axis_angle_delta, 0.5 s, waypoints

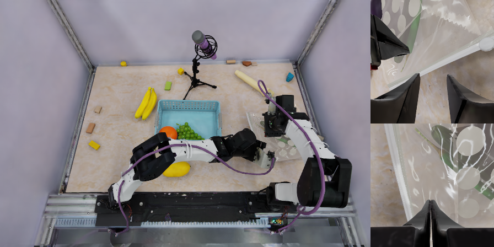R 277 -314 79, 42 3 -91, 3 -100 -2, 0. L 213 -254 86, 20 -81 -55, -76 22 -61, 37. Camera -159 13 964, 48 3 -87, 0 -100 -3

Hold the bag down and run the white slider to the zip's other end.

right position: 1.4 -3.7 3.3; rotation: -0.25 0.56 -0.79 1.7; gripper: 1.5
left position: -3.8 -0.2 0.5; rotation: -0.10 0.83 0.55 43.6; gripper: 3.1
